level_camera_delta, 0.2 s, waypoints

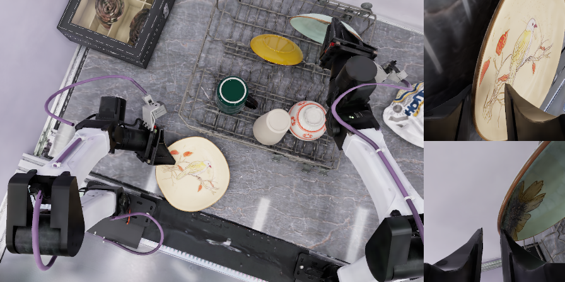R 284 672 342, 27 24 93, -12 97 -22, 17. L -117 853 56, 80 60 -5, 54 -75 -38, 28. Camera 878, 0 99 12, 100 0 0

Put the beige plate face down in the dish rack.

R497538487491500499499 L504500507504500499499
